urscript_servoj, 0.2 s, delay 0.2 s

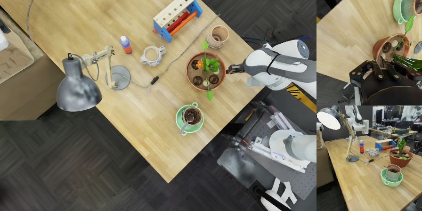R joints 28 11 -40 -147 69 156 -30, 458 -104 134, 30 21 -93, 67 65 36, 20. Camera 578 331 1051, 6 -7 -100, -77 -64 0
servoj([0.4892, 0.1835, -0.7035, -2.5685, 1.2103, 2.7267, -0.5219])
rq_move(196)

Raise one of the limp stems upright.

servoj([0.5317, -0.0603, -0.6385, -2.7500, 1.8754, 2.8675, -1.1293])
rq_move(198)
